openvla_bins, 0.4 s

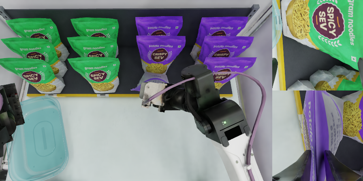R 86 7 600, -59 -16 79, 14 -98 -10, 14. L -408 27 601, -60 -29 75, 0 -93 -36, 85. Camera 902, -1 -32 -95

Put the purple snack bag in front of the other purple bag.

136 111 136 125 129 131 0 128 128 128 128 128 128 254
